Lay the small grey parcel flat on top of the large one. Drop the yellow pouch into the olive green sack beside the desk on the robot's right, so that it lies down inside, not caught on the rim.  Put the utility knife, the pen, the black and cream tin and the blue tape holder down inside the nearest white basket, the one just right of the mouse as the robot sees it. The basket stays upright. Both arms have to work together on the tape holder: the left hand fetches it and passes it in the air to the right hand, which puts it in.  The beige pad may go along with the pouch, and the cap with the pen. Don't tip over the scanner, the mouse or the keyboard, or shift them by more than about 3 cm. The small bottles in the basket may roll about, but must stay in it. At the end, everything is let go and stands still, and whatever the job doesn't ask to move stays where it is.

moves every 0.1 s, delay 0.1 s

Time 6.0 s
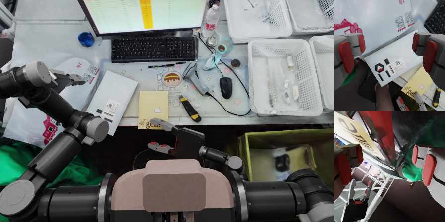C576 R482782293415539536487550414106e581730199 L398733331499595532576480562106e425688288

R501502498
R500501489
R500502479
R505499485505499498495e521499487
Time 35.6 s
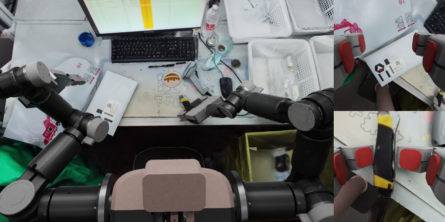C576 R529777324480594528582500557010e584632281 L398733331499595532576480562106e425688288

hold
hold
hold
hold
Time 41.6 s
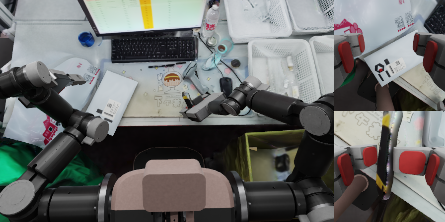C576 R531766324481594528582500557000e592625276 L398733331499595532576480562104e425688288

R533462503502501502500
R536460505502502502500
R541467507502505501500
R545473510501507501500
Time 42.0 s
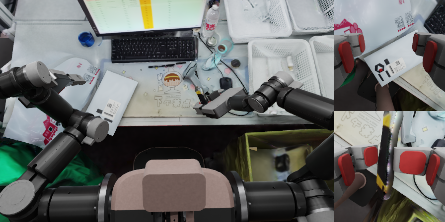C576 R550749326480593531584500553000e610617269 L398733331499595532576480562105e425688288

R549482512500509501500
R551490514500511500500
R551493514501511500500
R551494514501511500500e532506490
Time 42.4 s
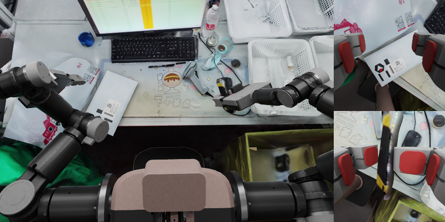C576 R572744333486593534592500540000e624616263 L398733331499595532576480562105e425688288

R552494514500511500500e532508491
R552494514500511501500
R551494515500512501500
R551494515500511500500
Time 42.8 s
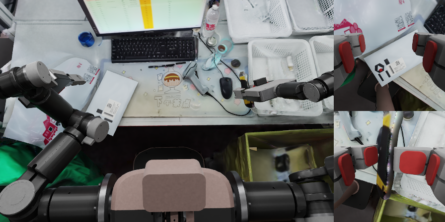C576 R592742339490593536597501525000e635619259 L398733331499595532576480562106e425688288

R552493515500511500500
R552494515501512500500
R549507513500512500500
R545521509498512500500e514516509
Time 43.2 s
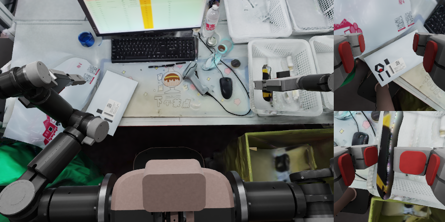C576 R614741346497593537600500508000e641622258 L398733331499595532576480562104e425688288

R533535506498510500500e511518516
R520545502498507501500
R511544500498504500500
R506542498
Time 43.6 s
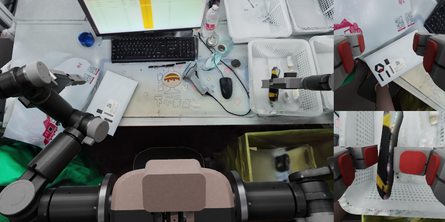C576 R625760348501594535600500496000e644630265 L398733331499595532576480562105e425688288

R502536497
R500531498
R500524498
R500519498
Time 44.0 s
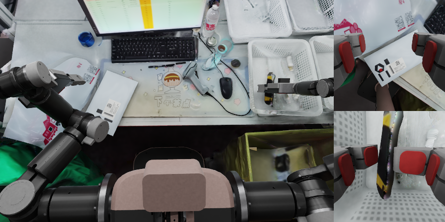C576 R625772347501594534600500496000e644635271 L398733331499595532576480562105e425688288

R500514499
R500509499
R500503500500501500540
R500500500500501500540
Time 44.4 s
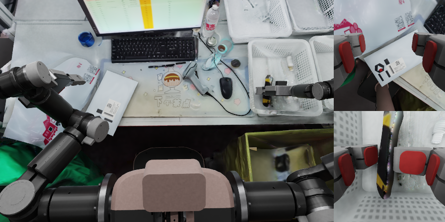C576 R625775347501594534600500496024e644637273 L398733331499595532576480562106e425688288

R501500500500500500540
R501500500500500500525
R500500500500500500510
hold
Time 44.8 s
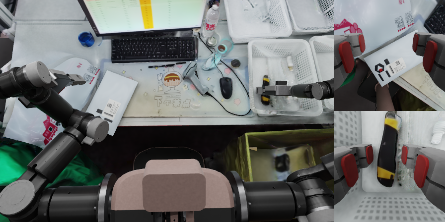C576 R625775347501594534600500496066e644636273 L398733331499595532576480562104e425688288

hold
hold
hold
hold
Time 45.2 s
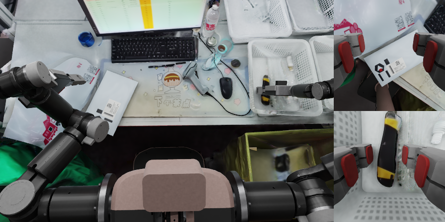C576 R625775347501594534600500496065e644636273 L398733331499595532576480562105e425688288

hold
hold
hold
hold
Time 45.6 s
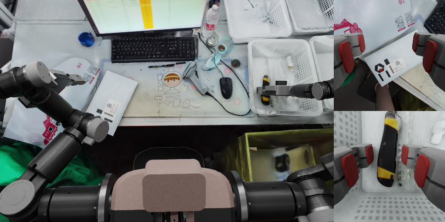C576 R625775347501594534600500496067e644636273 L398733331499595532576480562106e425688288

hold
hold
hold
hold
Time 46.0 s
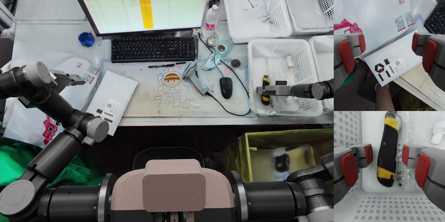C576 R625775347501594534600500496065e644636273 L398733331499595532576480562106e425688288

hold
hold
hold
hold
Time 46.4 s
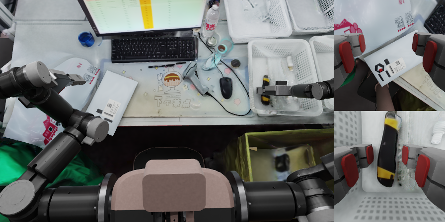C576 R625775347501594534600500496067e644636273 L398733331499595532576480562105e425688288

hold
hold
hold
hold
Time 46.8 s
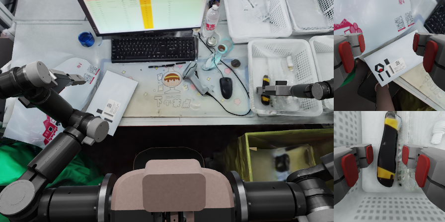C576 R625775347501594534600500496066e644636273 L398733331499595532576480562104e425688288

hold
hold
hold
hold
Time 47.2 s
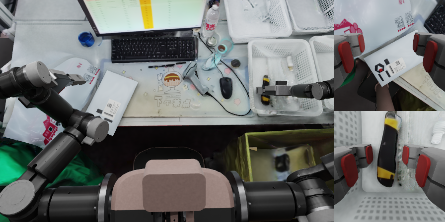C576 R625775347501594534600500496066e644636273 L398733331499595532576480562105e425688288

hold
hold
hold
hold
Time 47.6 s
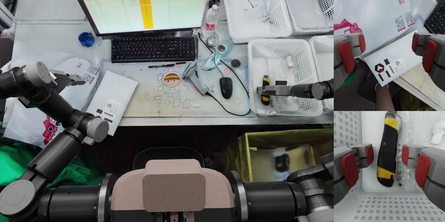C576 R625775347501594534600500496067e644636273 L398733331499595532576480562106e425688288

hold
hold
hold
hold
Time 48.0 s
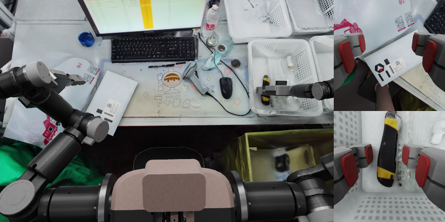C576 R625775347501594534600500496065e644636273 L398733331499595532576480562106e425688288

hold
hold
hold
hold
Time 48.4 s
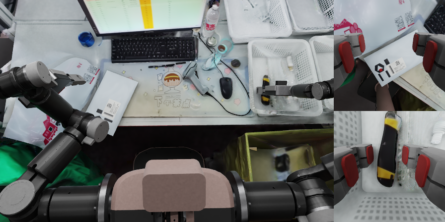C576 R625775347501594534600500496067e644636273 L398733331499595532576480562104e425688288

hold
hold
hold
hold
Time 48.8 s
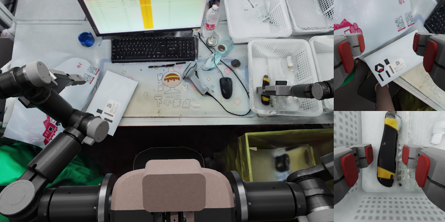C576 R625775347501594534600500496066e644636273 L398733331499595532576480562105e425688288

hold
hold
hold
hold
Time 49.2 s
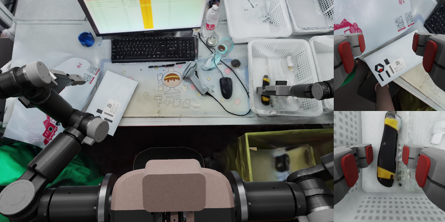C576 R625775347501594534600500496066e644636273 L398733331499595532576480562105e425688288

hold
R501480502
R502460504
R501450507
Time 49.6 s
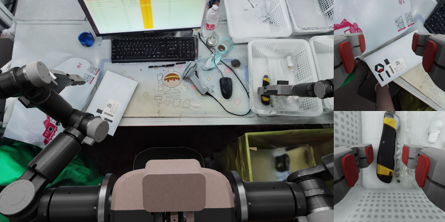C576 R626768347502594533600500495065e643633270 L398733331499595532576480562106e425688288

R501447508
R493449513502503499500
R484453518504506499500
R470471521506509497500e460478508
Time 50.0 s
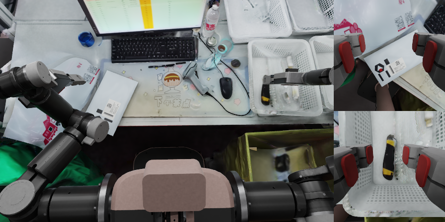C576 R620745354505593538599500488066e633623267 L398733331499595532576480562106e425688288

R459487525508513496500
R455496525508513496500
R456499525507513495500
R455500524508514495500
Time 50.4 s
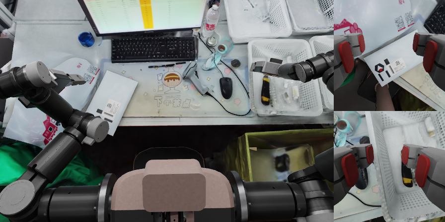C576 R603742363516588545595499468068e609620271 L398733331499595532576480562104e425688288

R454500525508514495500
R453507518509515495500
R454514513510516495500
R468527512508513495500
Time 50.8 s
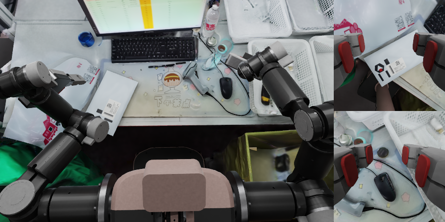C576 R581746372534579551582501443066e574632275 L398733331499595532576480562105e425688288

R480536514507510496500
R497537515503505498500e488544520
R510536516e510530524
R509521508
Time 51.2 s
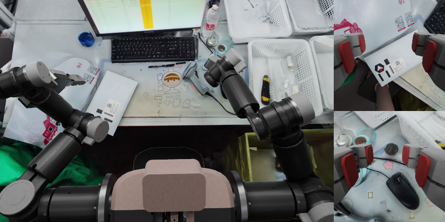C576 R580760377540576552579500438067e562646278 L398733331499595532576480562106e425688288

R502508500
R500500500
hold
hold
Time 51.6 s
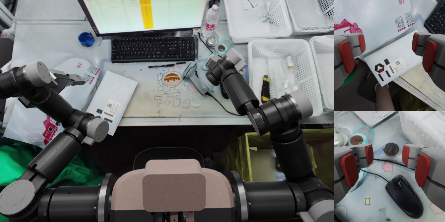C576 R581762378540576551579500438067e564649281 L398733331499595532576480562106e425688288

hold
hold
hold
hold
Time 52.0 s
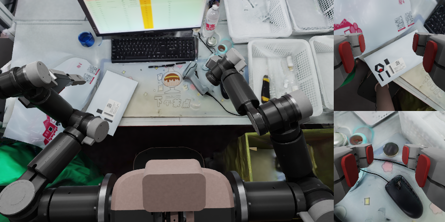C576 R581762378540576551579500438066e564650282 L398733331499595532576480562105e425688288

R510512507
R519523515
R519525514500500500496
R517523512
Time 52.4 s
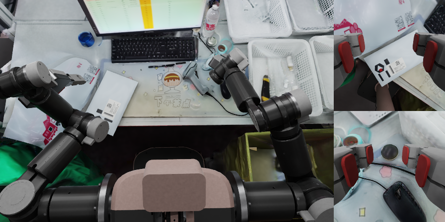C576 R587769383540576552578501438060e566654285 L398733331499595532576480562104e425688288

R513518510
R509515508
R506511506
R504508504
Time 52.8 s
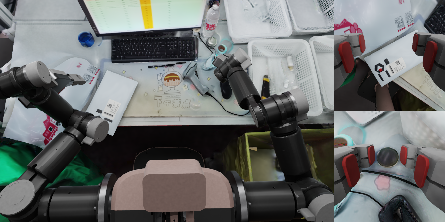C576 R591775387540576552578501438062e569660288 L398733331499595532576479562106e425688288

R502504502
hold
hold
hold
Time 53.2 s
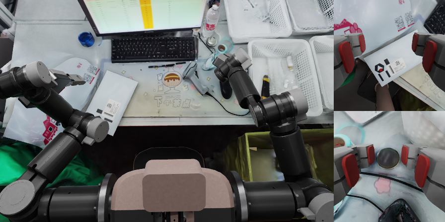C576 R591776388540576552578501438061e569662289 L398733331499595532576479562105e425688288

hold
hold
hold
hold
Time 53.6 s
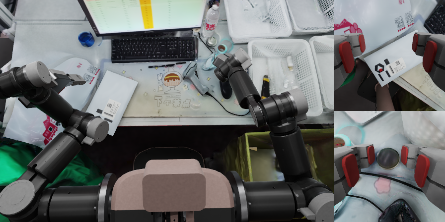C576 R591776388540576552578501438061e569662289 L398733331499595532576479562106e425688288

hold
hold
hold
hold
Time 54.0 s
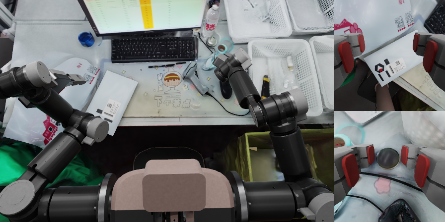C576 R591776388540576552578501438061e569662289 L398733331499595532576479562104e425688288

hold
hold
hold
hold
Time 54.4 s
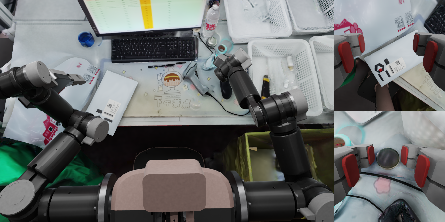C576 R591776388540576552578501438061e569662289 L398733331499595532576479562105e425688288

hold
hold
R500501500500500500495
R500502500500500500495
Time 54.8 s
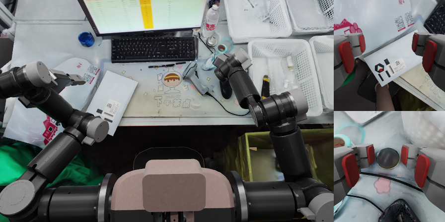C576 R591776388540575552578501438055e569662289 L398733331499595532576479562106e425688288

R500502500500500500493
R500502499500500500495
R500501499500500500507
hold
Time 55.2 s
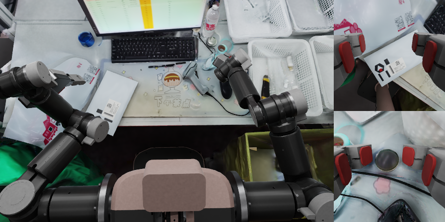C576 R591776388540576552578501438042e569663289 L398733331499595532576479562106e425688288

R498498500500500500505
R497496499
R494491497
R490487495
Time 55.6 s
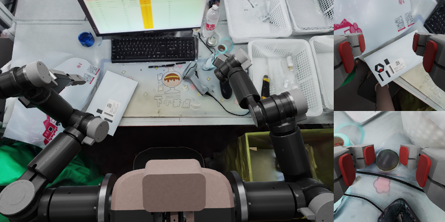C576 R590774386540576552578500438046e568660288 L398733331499595532576479562105e425688288

R484479492
R479472490
R487482495
R497495500
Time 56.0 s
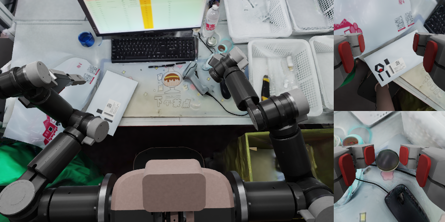C576 R583766384540576552579501438046e566655285 L398733331499595532576479562104e425688288

hold
hold
hold
hold
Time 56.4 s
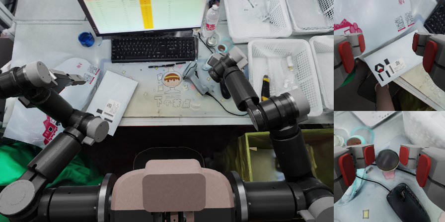C576 R584766383540576552579501438046e565652284 L398733331499595532576479562105e425688288

R494482493
R488463486
R489453485
R492448484501498500500
